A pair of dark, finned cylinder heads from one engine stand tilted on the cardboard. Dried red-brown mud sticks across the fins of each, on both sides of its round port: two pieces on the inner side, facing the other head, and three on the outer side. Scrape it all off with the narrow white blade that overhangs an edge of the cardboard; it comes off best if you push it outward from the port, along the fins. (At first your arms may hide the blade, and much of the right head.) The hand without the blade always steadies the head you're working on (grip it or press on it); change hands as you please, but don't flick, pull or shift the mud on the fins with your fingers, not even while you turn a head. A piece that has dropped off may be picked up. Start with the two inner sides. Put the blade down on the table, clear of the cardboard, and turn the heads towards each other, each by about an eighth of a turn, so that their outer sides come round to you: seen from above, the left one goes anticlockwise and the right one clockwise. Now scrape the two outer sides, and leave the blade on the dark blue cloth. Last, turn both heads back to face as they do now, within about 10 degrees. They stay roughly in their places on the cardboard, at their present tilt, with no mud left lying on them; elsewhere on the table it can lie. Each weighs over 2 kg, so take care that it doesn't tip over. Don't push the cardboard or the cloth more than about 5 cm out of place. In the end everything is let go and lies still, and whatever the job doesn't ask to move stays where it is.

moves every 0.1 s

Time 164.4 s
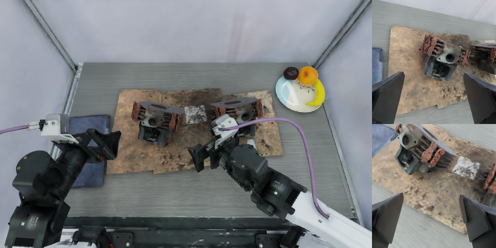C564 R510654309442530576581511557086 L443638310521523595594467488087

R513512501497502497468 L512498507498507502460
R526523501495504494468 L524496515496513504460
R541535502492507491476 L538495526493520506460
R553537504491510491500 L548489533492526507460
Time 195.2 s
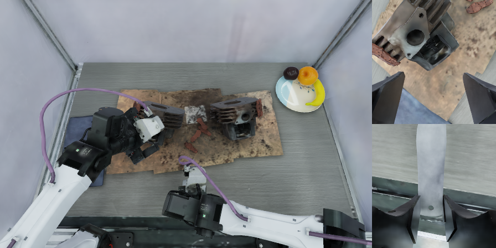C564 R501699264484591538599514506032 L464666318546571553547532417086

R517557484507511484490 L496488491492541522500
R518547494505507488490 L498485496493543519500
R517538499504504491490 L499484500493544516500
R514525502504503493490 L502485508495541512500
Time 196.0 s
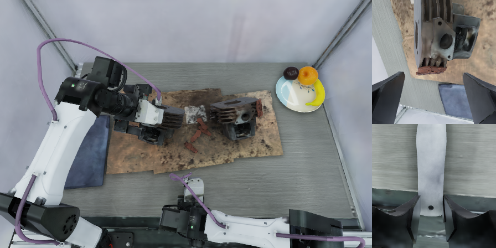C564 R501710261491591540600510501032 L464655333547584526480539410086

R517514502503501490523 L512514497496511500500
R517513501503501491522 L511511493496506499500
R517510500502501492500 L510509492495504498500
R517510501501501492500 L509509492495503498500
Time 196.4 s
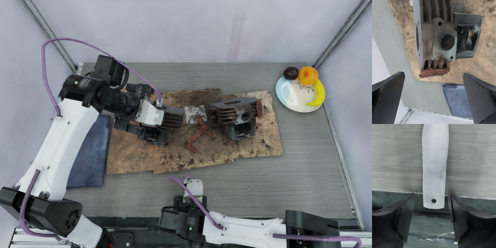C564 R500711261491590542600510501053 L464656334547585524476539411086

R517510501500501492500 L508509492495503498500
R517510500500501492500 L509509492495503498500
R516510499500500492500 L509509492495503498500
R516510499500500492500 L508509492495503498500
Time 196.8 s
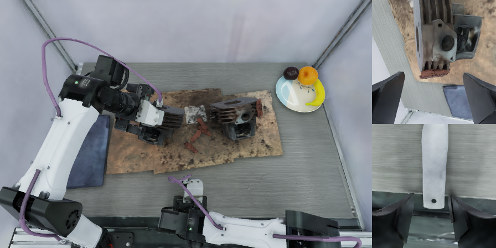C564 R500711261491590543600510500053 L465656334548584523475539411086

R517510500500500492500 L506509493495502498500
R517510500500500492500 L503508494496501499500
R517510500500500492500 L501506495497500500500
R517510500499500492500 L500502497
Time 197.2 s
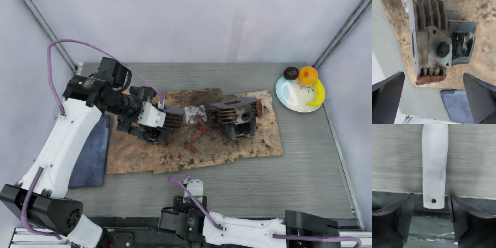C564 R500711261491590543600510500053 L466658332550585520474536410086

R517510500499501492500
R517510500500500492500
R516510499500500492500
R516510499499500492500
R517510500499500492500
R517510500499500492500
R516510499499500492500
R516510499499500492500
R516510499499500492500
R516510499499500492500
R516510499499500492500
R516510498499500492500
R516510499499500492500
R516510499499500492500
R512502499499500490500 L507504508
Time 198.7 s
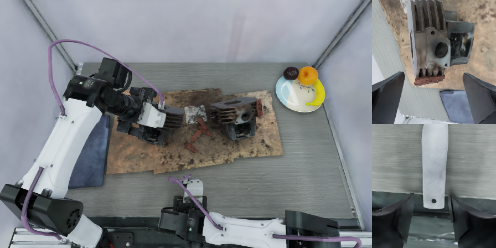C564 R500711261491590543600509500053 L466658332550585519474535410086

R508495498499500488500 L514509515502498500500
R509483498499499489500 L518517516
R509471500499498493500 L517523518502498500500
R512457501497494496533 L511520514505498499500
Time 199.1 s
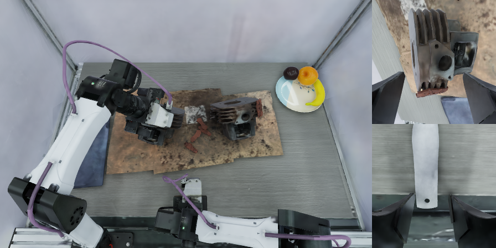C564 R504710261502591542600498500057 L471662333550585518474535410086

R511446503495490500533 L506516511508497499500
R506449502495490502525 L503510510508498499500
R512449504493486503500 L502499512517498497500
R518454503491482501500 L503488515526499494500
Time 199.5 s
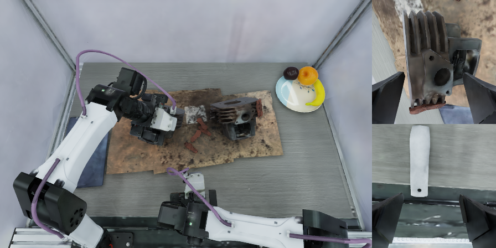C564 R507699263500591541600496508086 L473671334550584520475536410086

R517463501491483500500 L501486513525499495500
R523464503491479500500 L503485515526499494500
R527467504490476500500 L504488517526499494500
R525471503490478501500 L503495515522499495500
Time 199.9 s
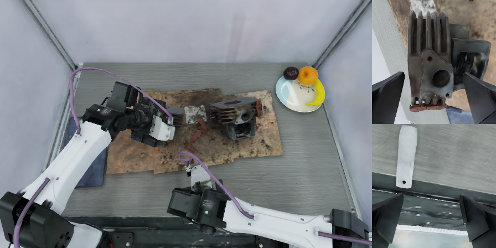C564 R514691267497594535597494523086 L473671334554577534477552418087

R529471506491476501500 L502493514520499496492
R531472506492474501500 L503487516519499496492
R529475506492475501500 L501489513517499497494
R528471510494474503500 L500491509513499498460
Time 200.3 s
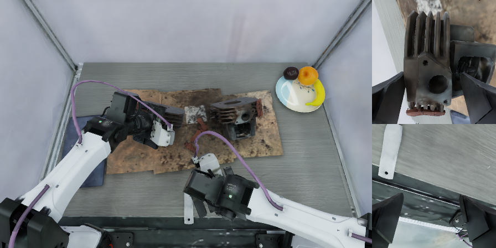C564 R524685272493595530592495539086 L474673335557571542479562424074

R526469512495473504500 L500492507509499499460
R522468513496473505500 L499495503505499500460
R522466517497472506500 L498497500504499500460
R519464520499471508500 L498495499505499500460
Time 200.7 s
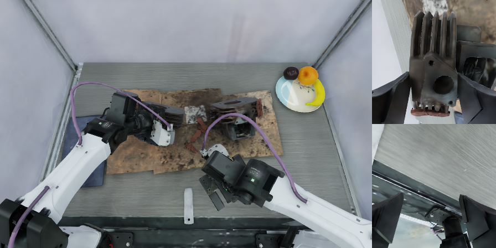C564 R533680278490596525584495555086 L474672336557569544480564426064

R515463521500472509500 L498495499506499500460
R515463523502471510500 L496494499507498500490
R514463525503470510500 L495494499508497499490
R510467522503472509500 L494494499508497499490
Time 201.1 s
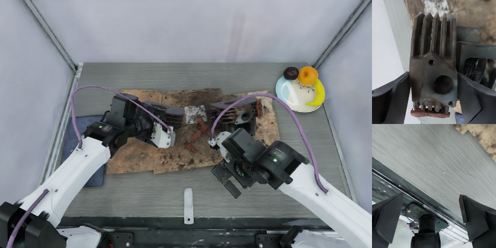C564 R542673287484596522572497569086 L475672335558567546480567428064

R509469526504471509500 L491494500508492500490
R508471529505469508500 L490494500507488500490
R504477525504473508500 L489494501506487500490
R505477529505473508500 L486494501505483500490
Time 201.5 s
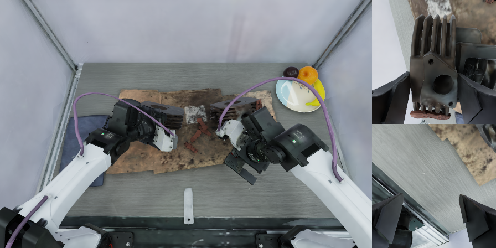C564 R548668296479595521558495581086 L475672334557565551482570430064

R504475529506470509500 L485495501504479500490
R500475525506474509500 L485495501504481500490
R501474529508473509500 L484496502503477500490
R500475529509471509500 L483497502502474500490
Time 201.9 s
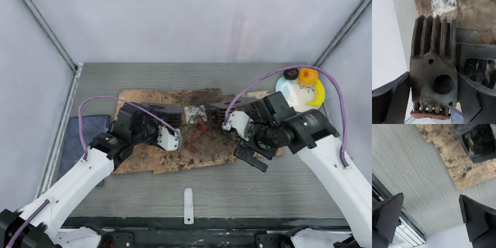C564 R552664305474595520541493591086 L476672335550564559491571430064

R500473535511468510500 L485498503501471500490
R502472539513468510500 L484498504501468501490
R499473538514466510500 L487497505501467500490
R496473536515465510500 L489495507501467499490
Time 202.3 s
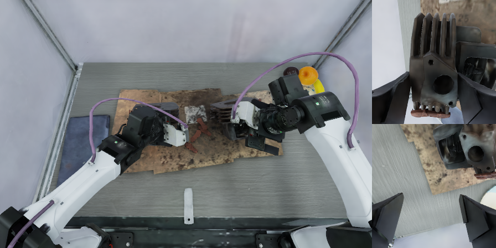C564 R557660318468592520519486597086 L475672335535564569505572431064

R493473536516466510500 L490495506501468499490
R492474536516467510500 L490494505500469499490
R489476525513474510500 L490495502500476499490
R488479523513477510500 L491496500500480499490
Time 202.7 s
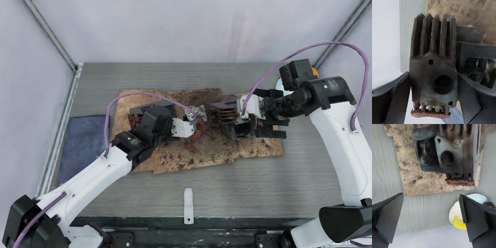C564 R559658328461590520497476597086 L475672337519564574520572433064

R487482519512480509500 L493497497500483499490
R487482520512482509500 L494498497499485500490
R486485520511485509500 L496498498498487500490
R485486518510488509500 L497498498497490499490
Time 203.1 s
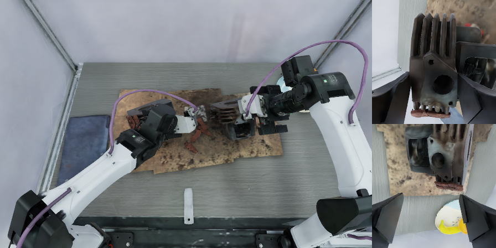C564 R558658333459589519485472595086 L474672338511564576527572435064

R484487516509490509500 L497499498497491499490
R484485516510491509500 L498499498497493498490
R484486514509493509500 L498498499497494498490
R483487511508494509500 L497498500496496497490
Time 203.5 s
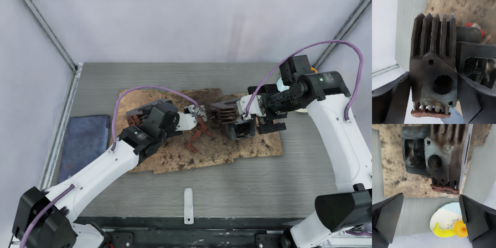C564 R558660335458589519481471594086 L474672339508565575529570435064

R482489509507495509500 L496498502496497497490
R482490507506495509500 L496497502496497497490
R484491505505496509500 L497497501497498497490
R485491503504496508500 L499498499498498498490
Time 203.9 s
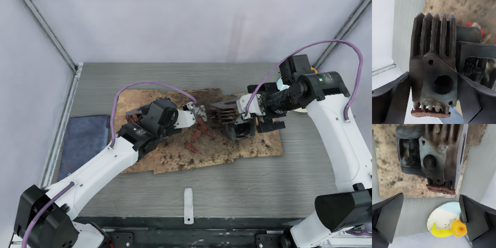C564 R557660336458588521481468593086 L473672340509567573531568434064

R486490503504496508500 L499497499
R486489502504496508500 L500497499
R486489502504496508500 L499497499
R486490502503496508500 L499497499
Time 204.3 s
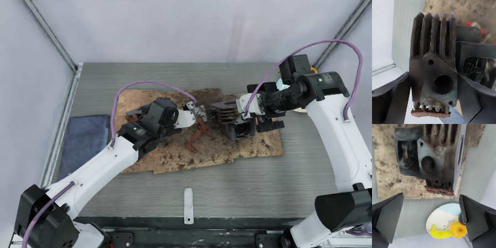C564 R556660337456587522481467593086 L473672340508568573531568433064

R488491501503496507500 L500497499
R491492500502497505500 L500498499
R495493499502498503500 L500498499
R498494499 L500497499
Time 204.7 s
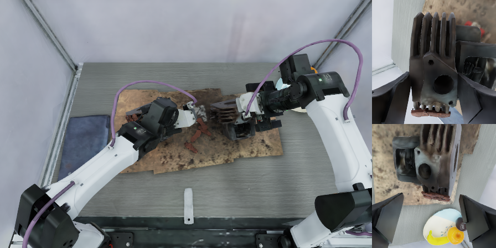C564 R554659337451584522480465592086 L473672340508568573531568433064

R499495499 L501498499
R501495499 L501497499
R501496499 L500497499
R501496499 L500498499
R501496499 L500498499
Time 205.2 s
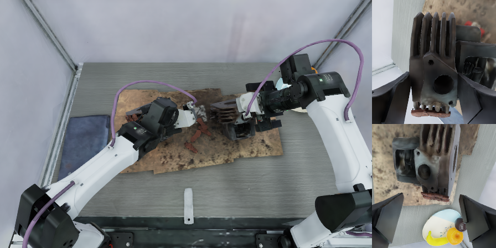C564 R554658337450584522480464591086 L473672340508568573531568433064

R501497500 L501498499
L501497499
L501498499
L500498499
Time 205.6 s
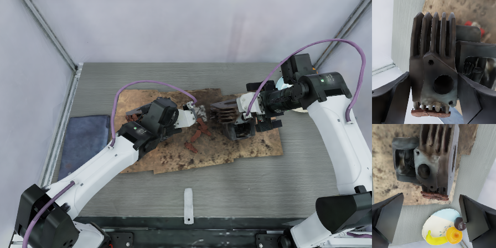C564 R554657337450584523480464591086 L473672340508568573531568433064

R492510508500502499500 L499499500500499500524
R483520515 L498501500499500501524
R481522517500503499500 L498501500499500501523
R484530515498504499500 L499499503
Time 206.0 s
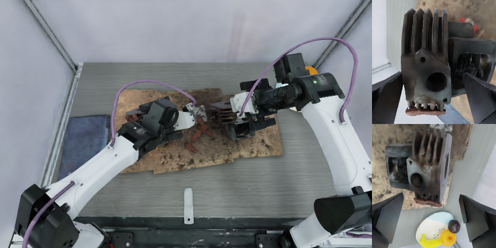C564 R548657339449582525478459589086 L473674338508572569531565430087

R491537514496505498500 L500496506503500501500
R495536511499505499500 L499487499504500501500
R496531509502504500500 L497480492504499501500
R497525510510504502500 L496473483504497500500
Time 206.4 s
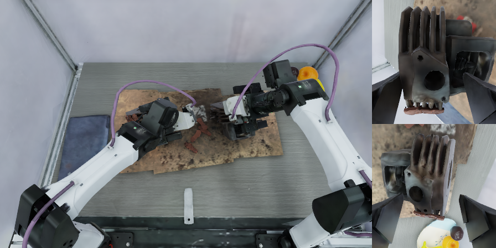C564 R546664341450583525479461590086 L473675337508572569531564429087

R497512512520503504500 L494467475504495499500
R497502513526503506500 L498468468504492497474
R496496516529503507500 L502474464503490494474
R497497519526503506492 L507490463500485491481
